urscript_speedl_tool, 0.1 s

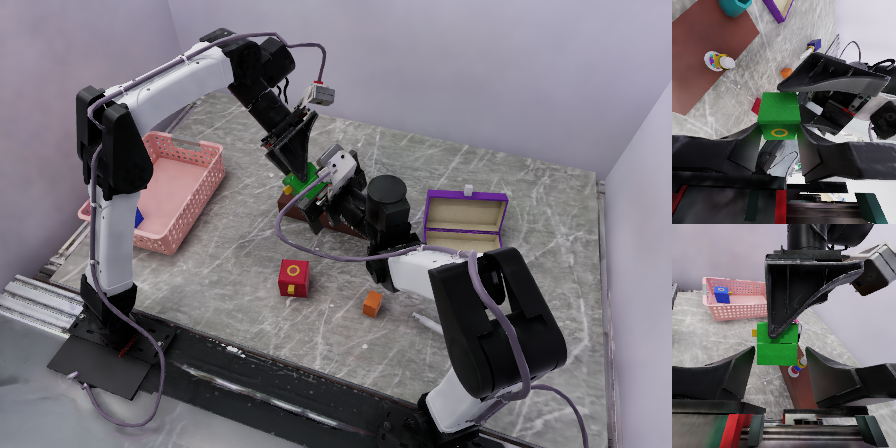R -45 594 561, -72 0 69, 66 -27 70, 81. L -71 581 583, 64 66 -38, 35 -70 -62, 54. Camera 799, 0 78 62, 100 1 0

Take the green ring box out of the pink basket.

speedl(in_tool([0.000, 0.000, 0.000, 0.00, 0.00, 0.00]), a=5) # right
rq_move(19) # right
speedl(in_tool([0.000, 0.000, 0.000, 0.00, 0.00, 0.00]), a=5) # left
rq_move(218) # left
